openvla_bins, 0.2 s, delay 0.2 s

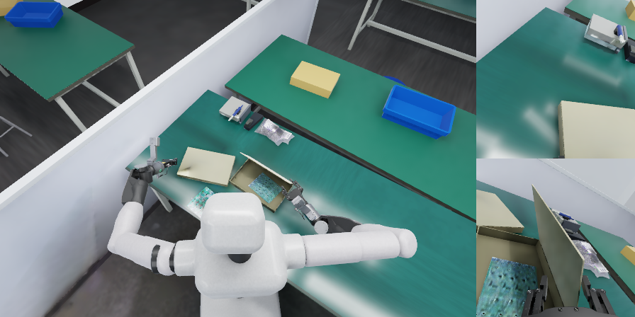R 243 130 1234, -48 -68 55, 75 -64 -13, 46. L -347 6 1395, 35 -23 91, 94 4 -35, 0. Camera 1256, 0 -53 -85

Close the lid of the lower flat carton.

124 136 130 128 132 126 161 128 128 128 128 128 128 0
